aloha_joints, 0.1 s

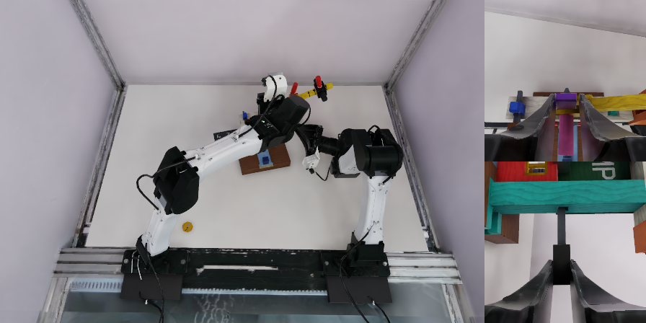R joints 1 132 50 85 -71 -87, 448 -151 101, 30 95 1, -1 -1 100, 16. L joints -53 120 108 -23 -62 -30, 430 -27 256, 94 23 -26, 23 -97 -1, 20. Camera -185 27 990, 49 1 -87, 1 -100 -1
[-0.923, 2.098, 1.891, -0.401, -1.078, -0.521, 0.23, 0.014, 2.306, 0.873, 1.488, -1.248, -1.511, 0.18]

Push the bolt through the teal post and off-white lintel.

[-0.923, 2.098, 1.891, -0.401, -1.078, -0.521, 0.00, 0.021, 2.297, 0.870, 1.475, -1.238, -1.517, 0.00]
